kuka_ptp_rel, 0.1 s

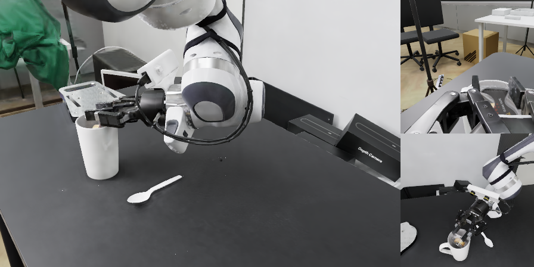R joints 6 66 17 -77 55 94 44, 481 424 147, -61 78 -17, 79 61 -7, 41. Camera 168 -336 521, 54 70 -47, 79 -61 0

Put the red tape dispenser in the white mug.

GRIP(1.0)
